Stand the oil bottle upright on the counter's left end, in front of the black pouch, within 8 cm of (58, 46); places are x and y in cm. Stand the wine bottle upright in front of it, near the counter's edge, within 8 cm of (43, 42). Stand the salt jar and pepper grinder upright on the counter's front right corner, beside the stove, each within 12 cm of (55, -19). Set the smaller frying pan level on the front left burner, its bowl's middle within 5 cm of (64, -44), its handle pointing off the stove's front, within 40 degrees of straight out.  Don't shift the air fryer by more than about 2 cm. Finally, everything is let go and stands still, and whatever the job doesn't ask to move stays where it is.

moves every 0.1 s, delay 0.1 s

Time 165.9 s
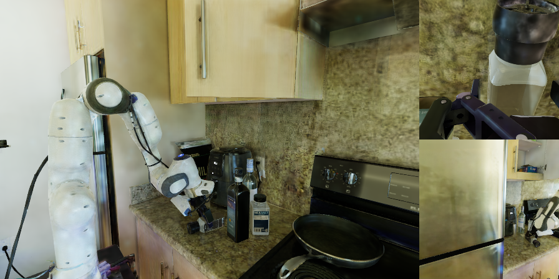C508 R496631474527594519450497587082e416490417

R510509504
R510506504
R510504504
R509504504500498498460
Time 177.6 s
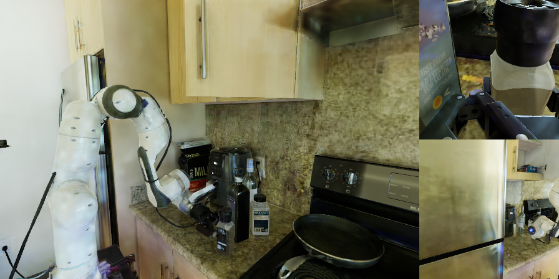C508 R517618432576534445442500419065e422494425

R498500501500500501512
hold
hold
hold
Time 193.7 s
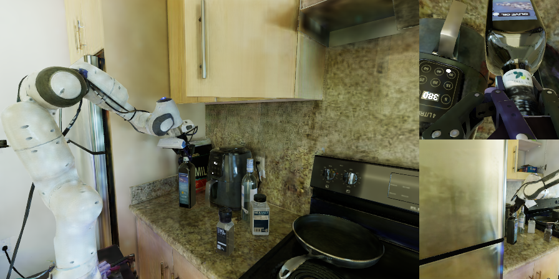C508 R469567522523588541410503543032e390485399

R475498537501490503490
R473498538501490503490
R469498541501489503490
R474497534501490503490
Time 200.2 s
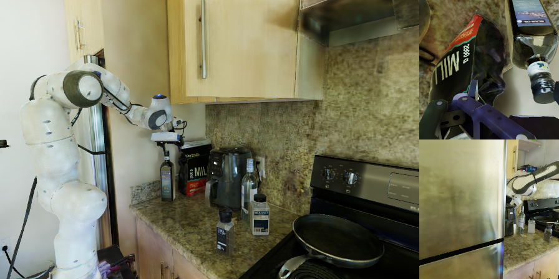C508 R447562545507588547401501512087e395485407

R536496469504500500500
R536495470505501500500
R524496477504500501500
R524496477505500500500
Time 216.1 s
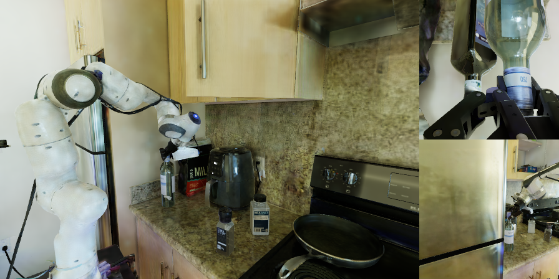C508 R438566526450566556425499434030e399485402

R458494507503491501490
R457493508503491501490
R457493508503491501490
R459493507503492501490
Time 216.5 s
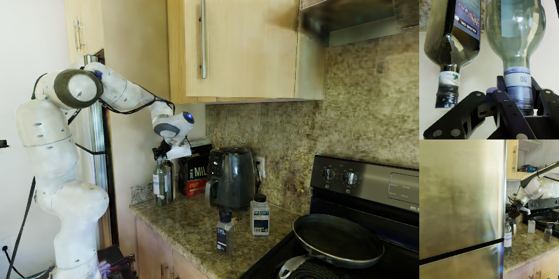C508 R427566529445567551431499427030e398485402

R460494507503492502490
R464496507503493502490
R474496505503495502490
R482502503503497502490
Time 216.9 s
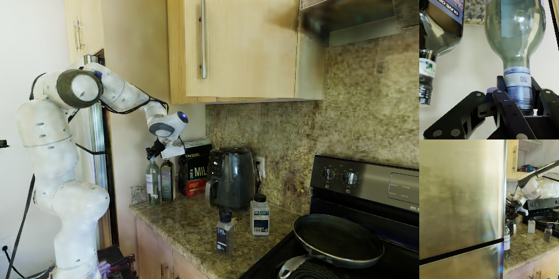C508 R416567531442567546437499422030e397485403

R489506502503498502490
R492509502504499502490
R494508503504499502490
R495507504503500501490
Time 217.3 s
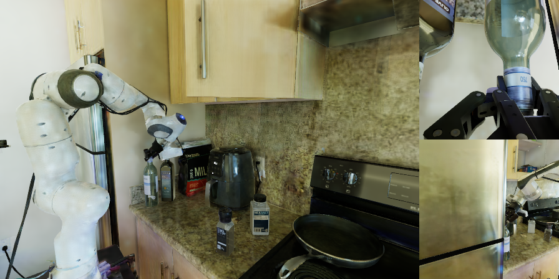C508 R414569531440567545439498421030e397485403

R496507505503500501490
R497507505503501501490
R497508505504501501490
R497508505504501501490
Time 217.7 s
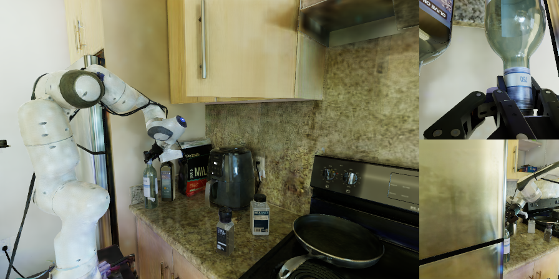C508 R413571531440566544439498421030e398485404

R496505505503500501490
R496502505503500500490
R497501505
R497501505
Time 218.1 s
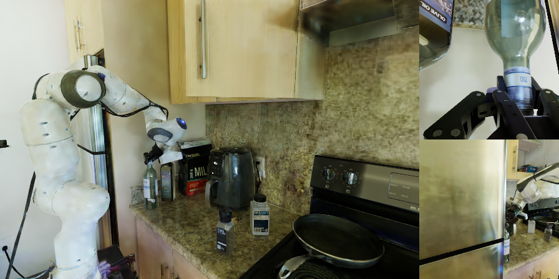C508 R413573531440566545439498421030e398485405

R497501505
R497501505
R497501504
R498501503
hold
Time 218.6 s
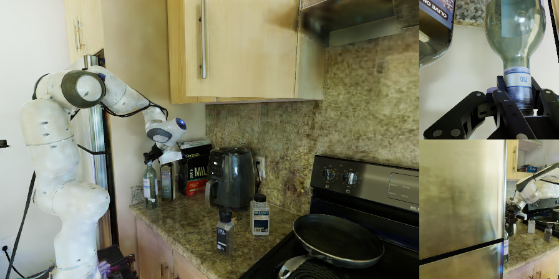C508 R413573532440565546439500420030e398485405

hold
hold
hold
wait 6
R500501498500500500538
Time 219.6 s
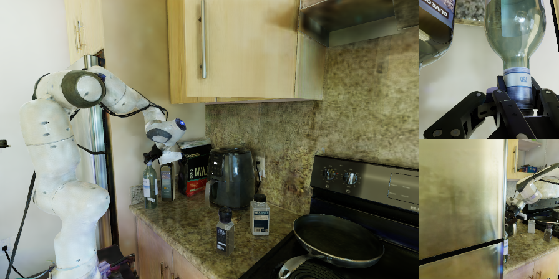C508 R412573532440565547439500421030e398485405

R500501498500500500538
R500501499500500500538
R499501498500500500531
R499502498499500500522
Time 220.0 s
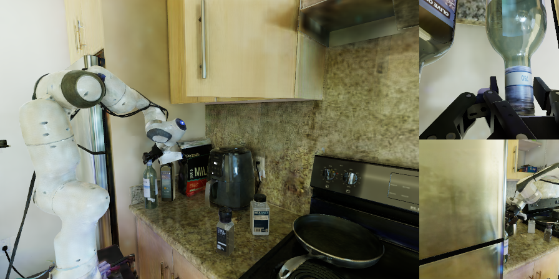C508 R413572532440565547439501421051e398485405

R499502498499500500512
R499502498
R499502498
R499502498
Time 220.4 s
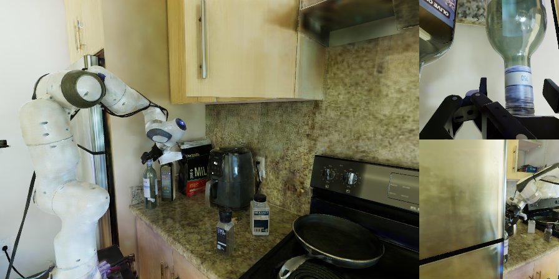C508 R413572532440565547439501421067e398485405

hold
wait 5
R508493494
R515486488
R526480481499501500520
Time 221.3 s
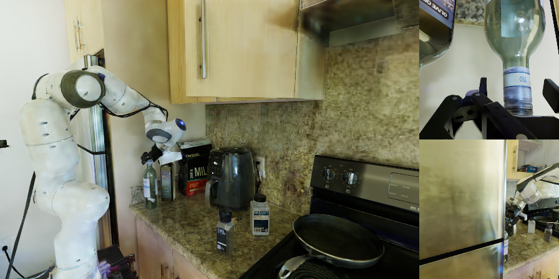C508 R413572532440565547439501421067e398485404

R533475475499502500520
R531476476499502500518
R535483477497506499508
R537489478496509498500
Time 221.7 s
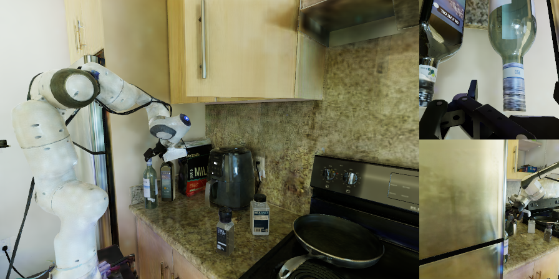C508 R422567526442565549436502423088e396485400

R539495477495512498500
R542499475495514498500
R544502474495515497500
R545503474495516497500
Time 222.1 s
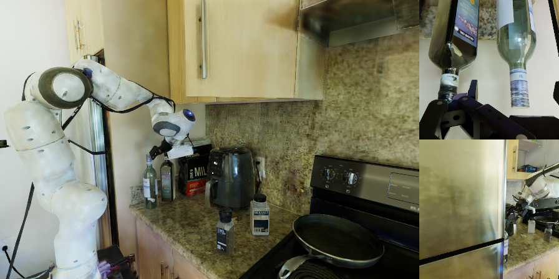C508 R433564520450568553428501431087e395485396

R534503480496513497500
R534503480496513497500
R536504479495514497500
R542505476494515497500
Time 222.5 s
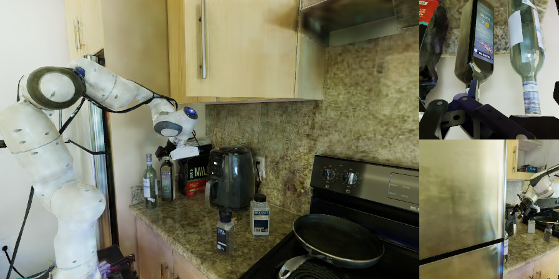C508 R445565514460572557419501442087e393486392

R535504480495512498500
R536504480496513499500
R538505479495514499500
R542507476495516498500
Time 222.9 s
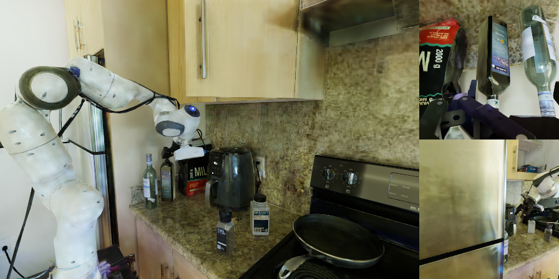C508 R455566508469575559411500453087e391486391

R534506480495512498500
R534506480495513499500
R536506479495514499500
R542507476494516499500
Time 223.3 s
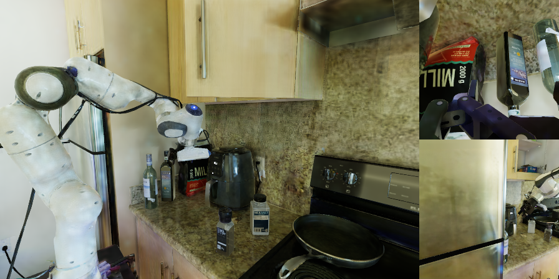C508 R466567503479578559406500466087e390486391

R534507480495512499500
R536508480495512499500
R538509480495513500500
R544511477494516500500
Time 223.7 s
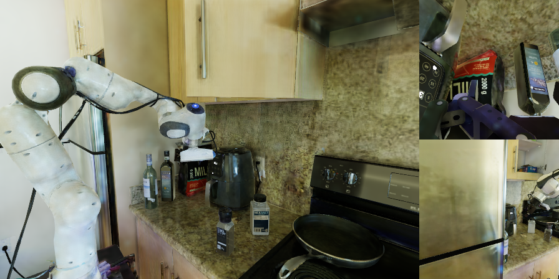C508 R476568497488580559402501479087e390486391

R537511481495513500500
R539512481494513500500
R542513481494513501500
R547513479493515501500
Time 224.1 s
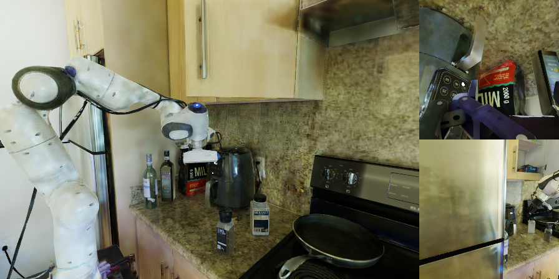C508 R486570491497582557400501493087e390486392

R541511484494512501500
R543511484494513501500
R546511484494514501500
R551512481494516501500
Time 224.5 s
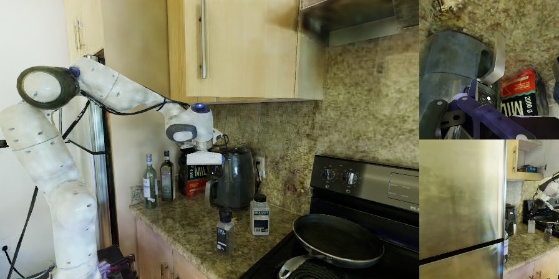C508 R495572485504585553400500507087e393485394

R543511484495512501500
R544512484495512502500
R547512483494513502500
R552513480493516502500
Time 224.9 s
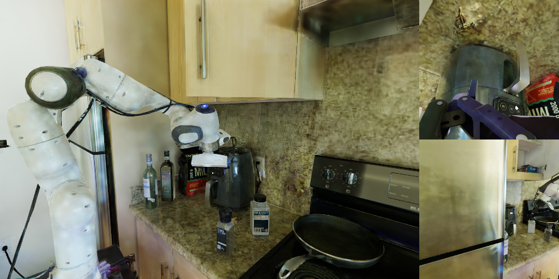C508 R506575479510586549402500520087e396485397

R545512484494513502500
R545513484494513502500
R547514483494514502500
R552515480494515502500
